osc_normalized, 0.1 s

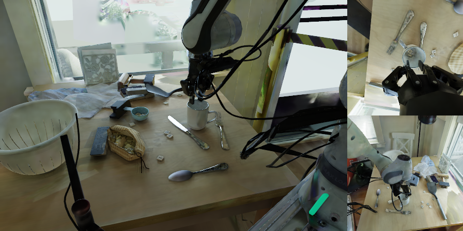R 510 -28 114, 1 1 -100, 9 100 1, 37. Camera -61 539 558, 65 -53 -54, -63 -78 0

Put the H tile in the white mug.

[0.064, -0.071, -0.011, 0.001, -0.002, 0.024, 0.15]
